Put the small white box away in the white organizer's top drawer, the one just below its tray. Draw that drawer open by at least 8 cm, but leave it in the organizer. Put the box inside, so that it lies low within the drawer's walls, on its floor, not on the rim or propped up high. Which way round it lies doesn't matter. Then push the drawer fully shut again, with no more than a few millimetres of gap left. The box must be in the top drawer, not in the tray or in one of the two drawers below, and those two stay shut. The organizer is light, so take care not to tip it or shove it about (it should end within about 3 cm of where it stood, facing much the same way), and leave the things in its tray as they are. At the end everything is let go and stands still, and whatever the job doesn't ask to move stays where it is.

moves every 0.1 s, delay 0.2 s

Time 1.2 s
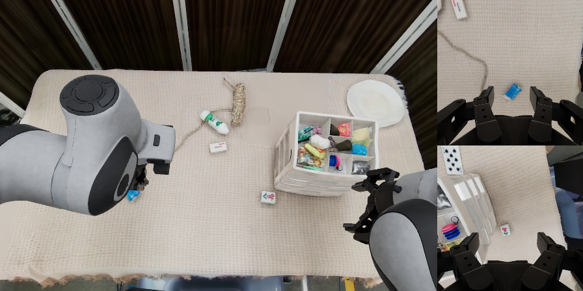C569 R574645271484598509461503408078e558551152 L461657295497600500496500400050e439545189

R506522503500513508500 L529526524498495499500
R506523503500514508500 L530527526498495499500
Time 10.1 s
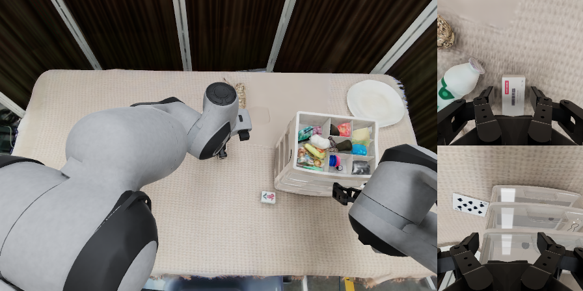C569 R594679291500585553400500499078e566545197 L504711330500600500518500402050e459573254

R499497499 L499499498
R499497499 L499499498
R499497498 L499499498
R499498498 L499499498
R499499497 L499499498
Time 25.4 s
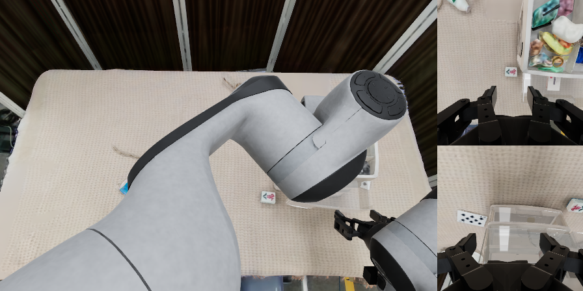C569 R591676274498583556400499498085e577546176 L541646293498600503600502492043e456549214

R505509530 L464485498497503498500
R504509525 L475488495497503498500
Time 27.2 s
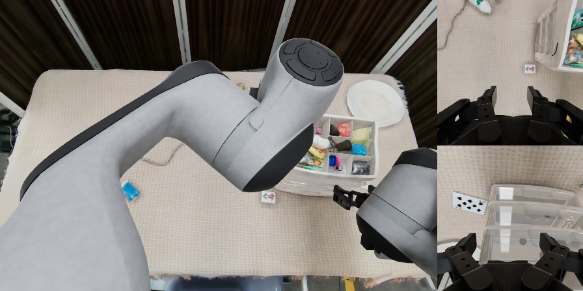C569 R593676288499583555400499499085e574545191 L525640294500600500599500490043e448546207

R501508509 L501501502
R502508505 L501501502
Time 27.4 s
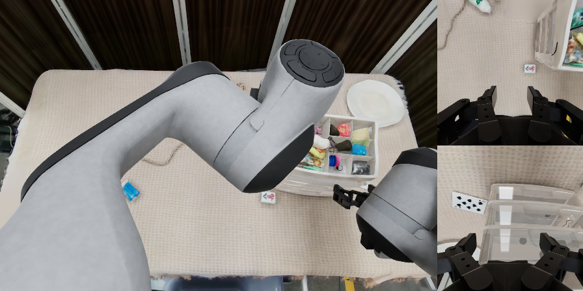C569 R593676290498583556400498499085e573545192 L525640294500600500599500490043e448546207

R502507502 L501501501
R502505501 L501501501
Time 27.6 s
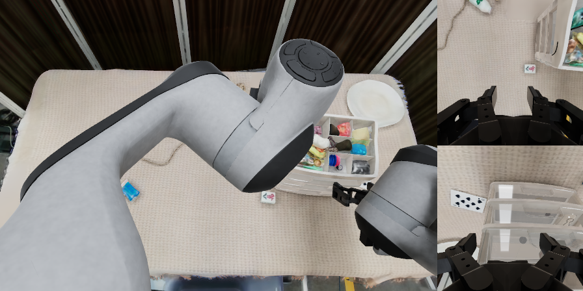C569 R593677291498583555400499499085e572545194 L525640294500600500599500490043e448546207

R502502500 L501501501
R501500498 L501501501
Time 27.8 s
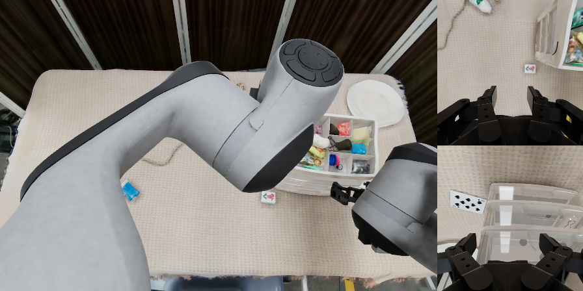C569 R593678291499584554400500499085e570546196 L525640294500600500599500490043e448546207

R500498497 L501501501
R499498497 L501501501
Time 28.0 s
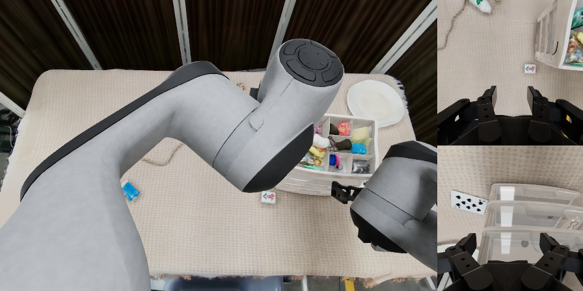C569 R594678292500584554400500499085e569546197 L525640294500600500599500490043e448546207

R499498497 L501501501
R498498497 L501501501
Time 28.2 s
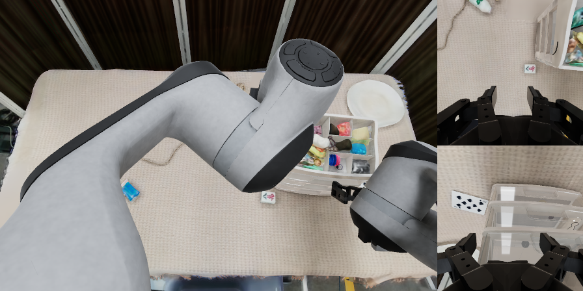C569 R594678292500584554400500499085e569546198 L525640294500600500599500490043e448546207

R498498497 L501500501
R498498497 L502500501
R498498497 L502499501
R498498497 L502499501
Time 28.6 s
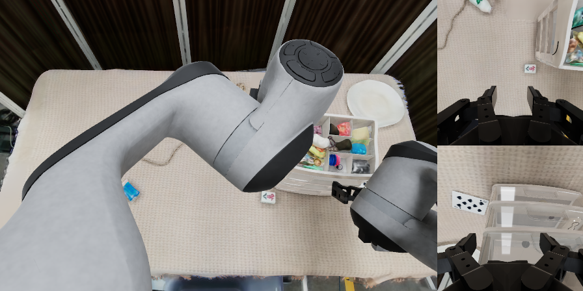C569 R594678292500584554400500499085e570546197 L525640294500600500599500490043e448546207

R498498497 L501499502
R498498497 L501499502
R499498498
R499498498
R500498499
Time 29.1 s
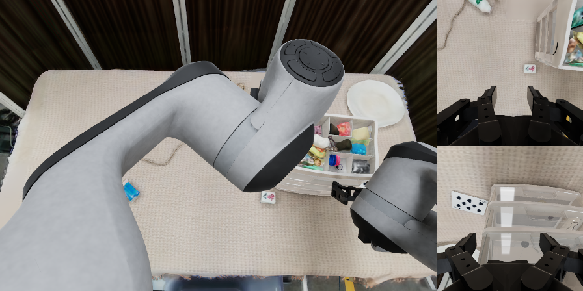C569 R593678291499584554400500499085e570546197 L525640294500600500599500490043e448546207

hold
R502500499
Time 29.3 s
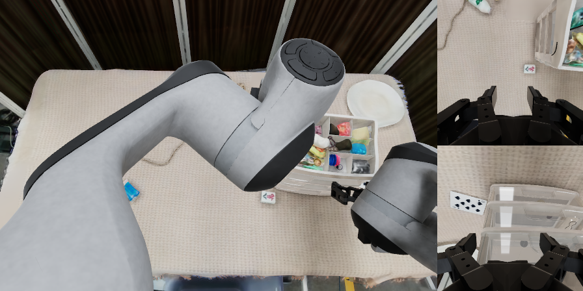C569 R593678291499584554400499499085e570546196 L526640294500600500599500490043e448546207

R502500500
R502501500
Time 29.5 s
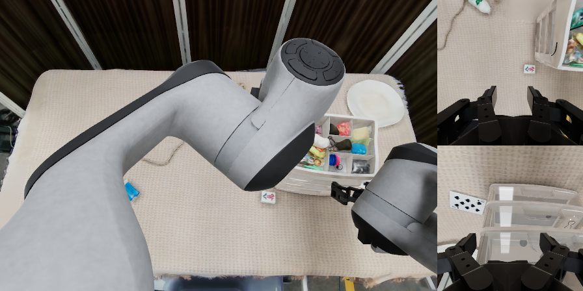C569 R593678291499584554400499499085e571546196 L526640294500600500599500490043e448546208

hold
hold
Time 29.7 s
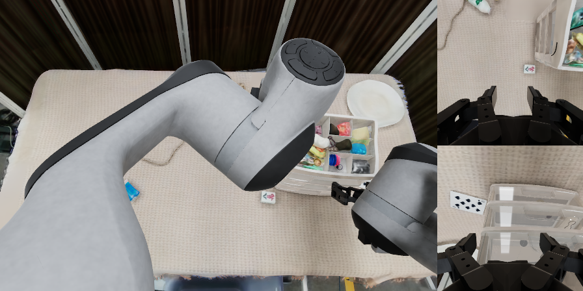C569 R593678291499584554400499499085e571546196 L526640294500600500599500490043e448546208

hold
R500499493
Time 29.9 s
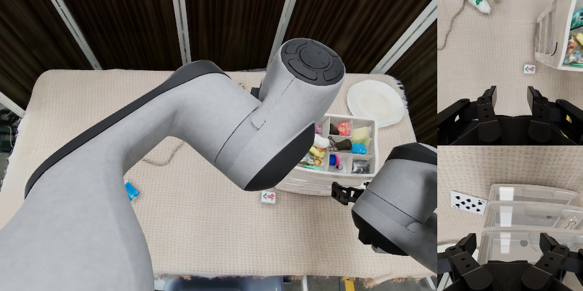C569 R593678291499584554400500499085e571546196 L526640294500600500599500490043e448546208

R499498485
R497492478
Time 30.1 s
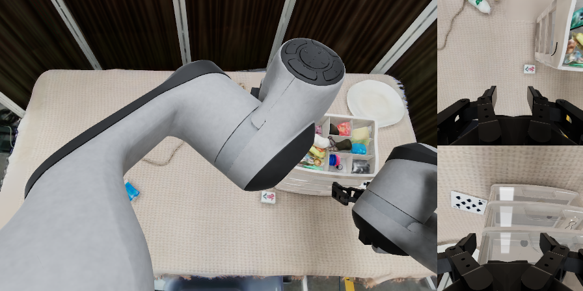C569 R593678291499584554400500499085e571546195 L526640294500600500599500490043e448546208

R495485474
R493474475
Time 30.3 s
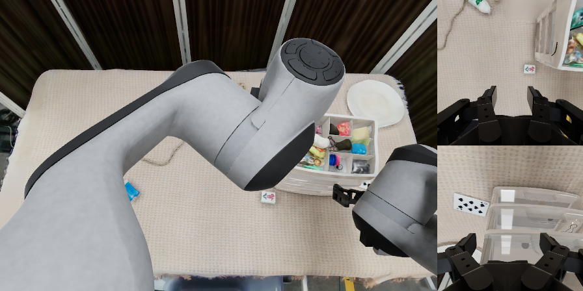C569 R594678288501585553400501499085e572545194 L526640294500600500599500490043e448546208

R491465477503499502500
R487467484504499504500e577525441
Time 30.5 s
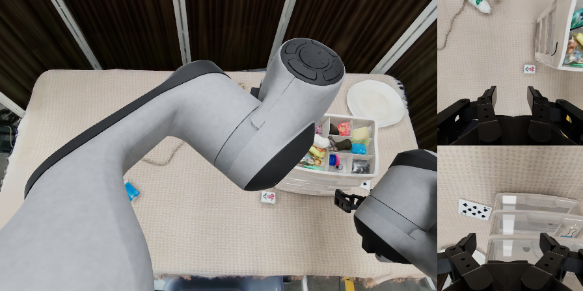C569 R595676284503586552400504500085e576546189 L526640294500600500599500490043e448546208

R483472488504499506500
R486483494503498506500
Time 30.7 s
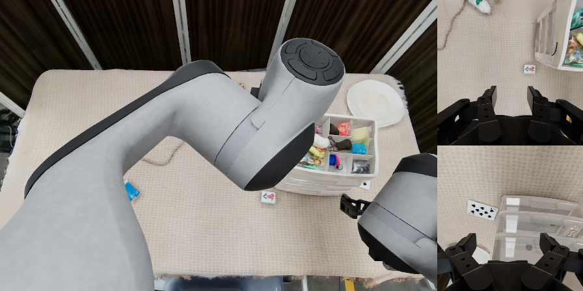C569 R596671280505585552400505501085e585548181 L526640294500600500599500490043e448546208

R490491497502499504500
R492498500501499503500e509505495
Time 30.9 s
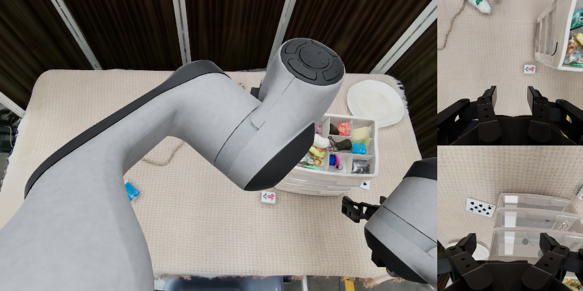C569 R594667279502584554400503500085e593551175 L526640294500600500599500490043e448546208

R494501500
R496501501
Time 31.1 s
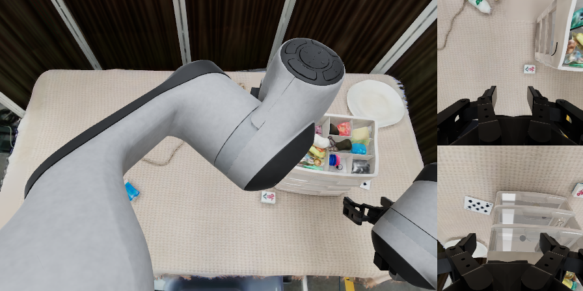C569 R593666279500583555400501499085e596553172 L526640294500600500599500490043e448546208

R496501501
R497500502
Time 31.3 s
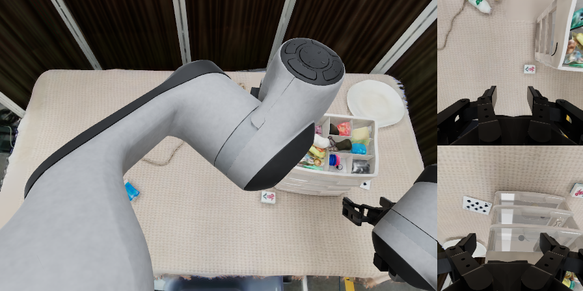C569 R593667278500584555400501499085e597553172 L526640294500600500599500490043e448546208

R498500503
R499500503
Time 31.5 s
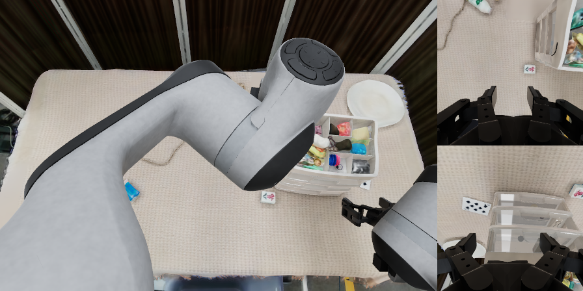C569 R592667278500584555400500499085e597553172 L526640294500600500599500490043e448546208

R500499503
R502499502
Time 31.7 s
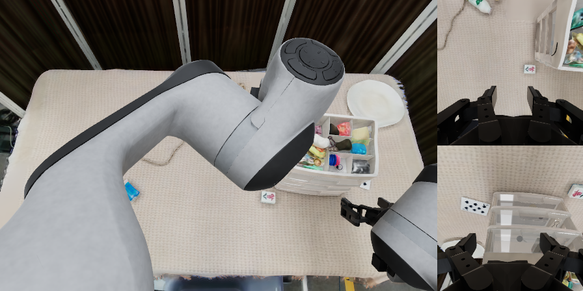C569 R592667278499584554400500499085e597553172 L526640294500600500599500490043e448546208

R502499502
R503499502
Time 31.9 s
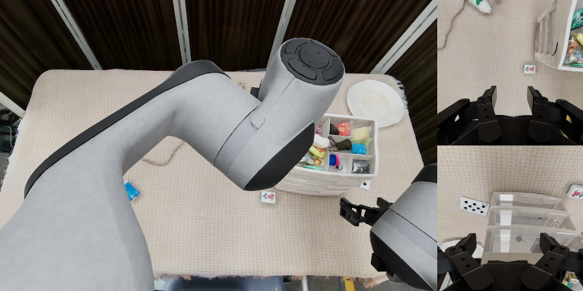C569 R592667279499584555400500499085e597553172 L526640294500600500599500490043e448546208

R502499502
R502500502
R502501501
R502501500
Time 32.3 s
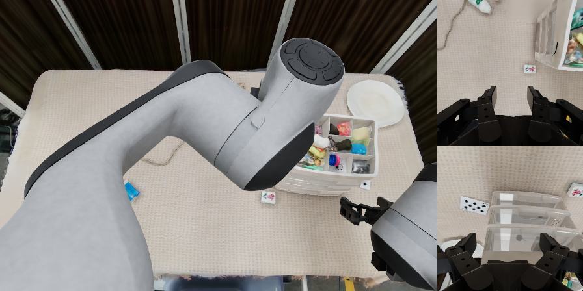C569 R592666279499584555400500499085e597553172 L526640294500600500599500490043e448546208

R501502500
hold
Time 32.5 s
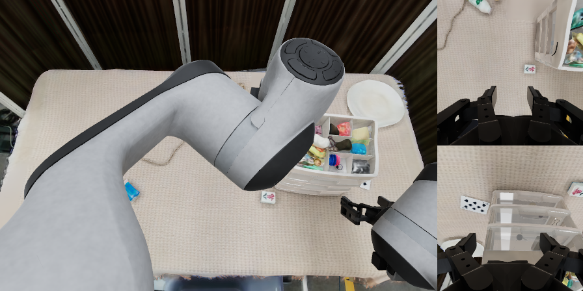C569 R592666279499584555400500499085e597553172 L526640294500600500599500490043e448546208

hold
hold
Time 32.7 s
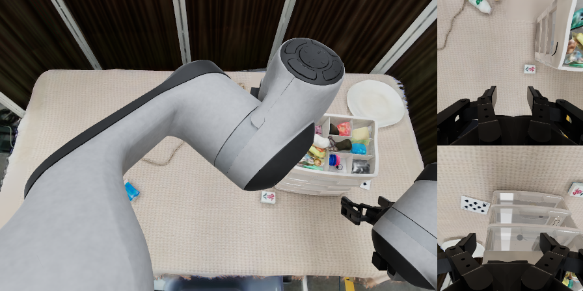C569 R592666279499584555400500499085e597553172 L526640294500600500599500490043e448546208

hold
hold
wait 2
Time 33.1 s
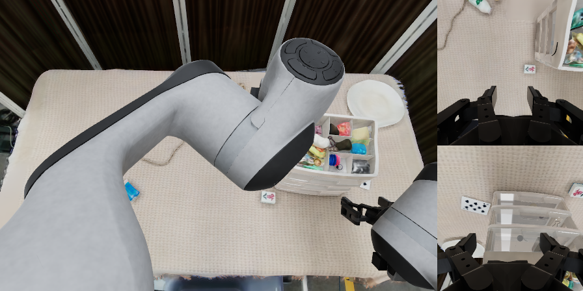C569 R592667279500584554400500499085e596553172 L526640294500600500599500490043e448546208

hold
hold
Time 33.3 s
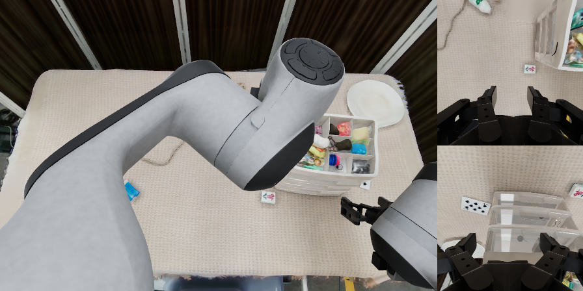C569 R592667279500584554400500499085e596553173 L526640294500600500599500490043e448546208

hold
hold
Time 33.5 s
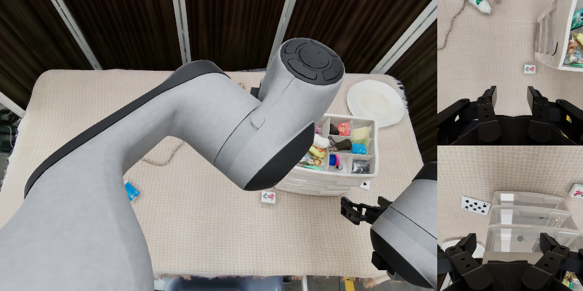C569 R592667279500584554400500499085e596553173 L526640294500600500599500490043e448546208

hold
hold
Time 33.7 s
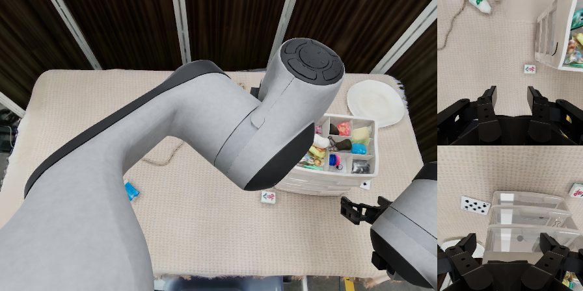C569 R592667279500584554400500499085e596553173 L526640294500600500599500490043e448546208

done
